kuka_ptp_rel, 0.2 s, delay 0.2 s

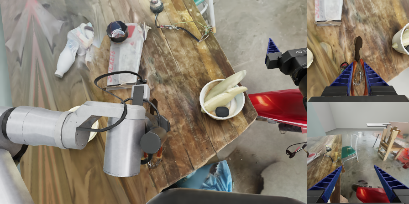R joints -25 -15 -9 -128 -16 71 -87, 542 -230 191, 96 12 -27, 13 -99 1, 103. L joints -83 65 -69 -137 65 89 -9, 341 138 73, 42 3 -91, 7 -100 0, 35. Camera 144 -2 714, 38 20 -90, 8 -98 -18

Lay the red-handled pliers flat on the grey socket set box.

L: PTP_REL {A1 0.54, A2 1.91, A3 0.33, A4 5.28, A5 0.88, A6 -3.38, A7 7.33}
L: GRIP(0.0)
